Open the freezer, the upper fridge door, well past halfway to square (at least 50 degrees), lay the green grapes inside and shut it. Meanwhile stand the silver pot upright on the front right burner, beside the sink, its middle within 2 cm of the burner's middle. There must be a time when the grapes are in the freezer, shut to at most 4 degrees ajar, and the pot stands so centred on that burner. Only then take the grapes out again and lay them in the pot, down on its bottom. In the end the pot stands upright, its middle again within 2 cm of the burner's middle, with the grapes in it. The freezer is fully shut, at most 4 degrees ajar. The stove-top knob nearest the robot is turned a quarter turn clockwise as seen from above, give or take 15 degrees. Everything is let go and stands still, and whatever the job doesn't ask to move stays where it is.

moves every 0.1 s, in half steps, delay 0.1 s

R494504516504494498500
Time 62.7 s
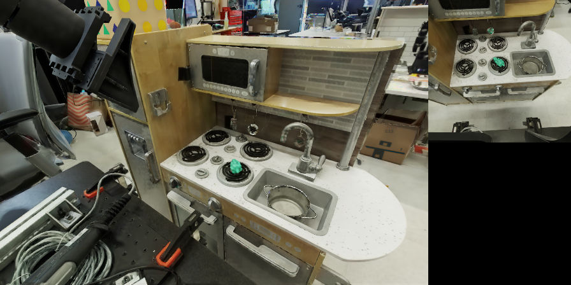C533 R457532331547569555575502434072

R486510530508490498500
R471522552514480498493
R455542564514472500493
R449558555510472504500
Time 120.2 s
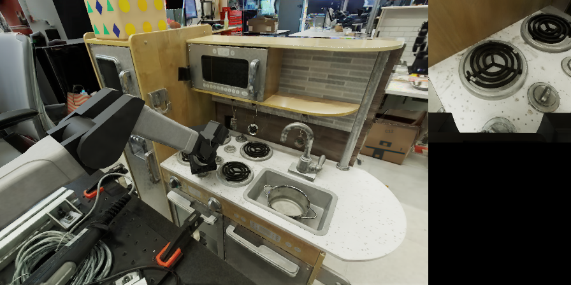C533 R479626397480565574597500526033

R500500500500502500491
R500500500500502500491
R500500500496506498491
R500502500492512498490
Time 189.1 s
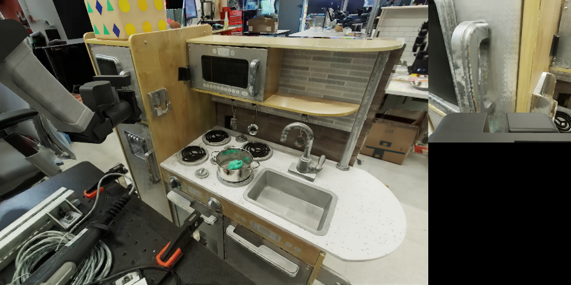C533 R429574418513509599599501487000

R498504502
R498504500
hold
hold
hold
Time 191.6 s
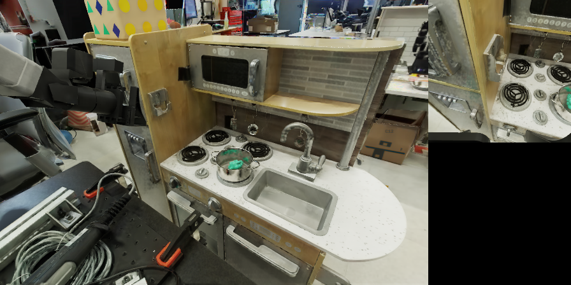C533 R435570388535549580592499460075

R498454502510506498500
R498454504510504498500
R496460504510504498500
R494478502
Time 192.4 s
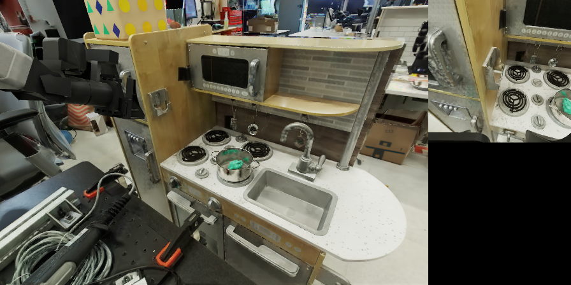C533 R435564389538545581591500458075

R498504498
R498504498
R498504498
R500504498
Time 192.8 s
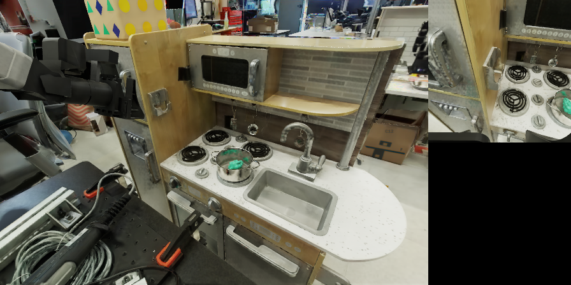C533 R435564389538545581591500458075

R500504498
R500504498
R500504498
R500504498
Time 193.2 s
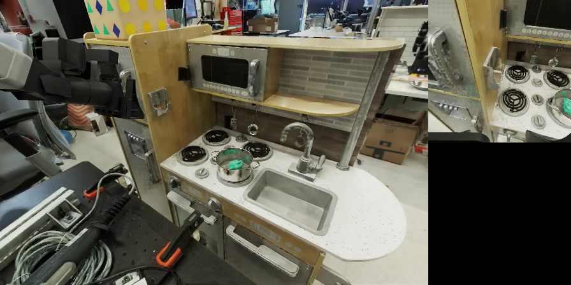C533 R435564389538545581591500458075

R500504498
R500504498
R500504498
R500504498
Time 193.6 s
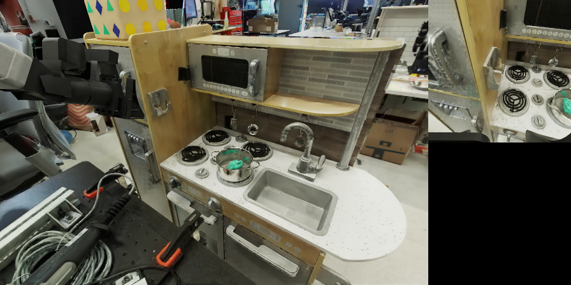C533 R435564389538545581591500458075

R500504498
R500504498
R500504498
R498504498
R500504498
done
